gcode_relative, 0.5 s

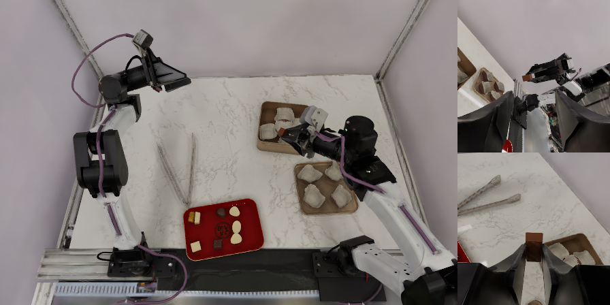R 287 -119 279, 55 82 -17, 83 -50 24, 19. L 428 160 355, 20 -96 18, -50 6 87, 51. Camera -160 11 969, 49 3 -87, 1 -100 -3

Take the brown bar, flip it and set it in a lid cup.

T1 G91 G1 X-26.8 Y-45.7 Z-79.5 A-18.2 B20.8 C-18.5 S12.6
T2 G91 G1 X8.0 Y17.1 Z0.2 A-0.1 B0.0 C2.2 S52.3
